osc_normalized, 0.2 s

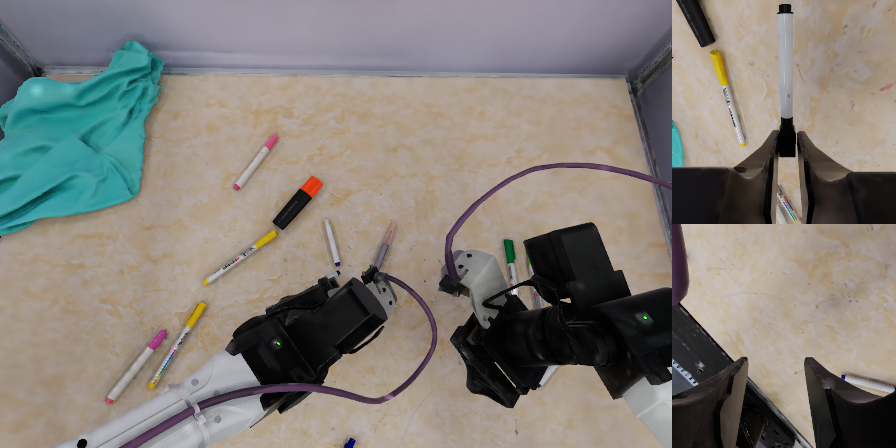R 211 -194 130, 3 46 -89, 73 -61 -29, 48. L 299 51 66, 57 -1 -82, -74 -45 -51, 12. Camera 163 -17 747, 36 1 -93, 1 -100 -1

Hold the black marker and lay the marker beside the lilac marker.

[0.000, 0.000, 0.000, 0.000, 0.000, 0.000, -0.11, 0.002, 0.013, 0.002, 0.037, -0.075, -0.209, 1.00]
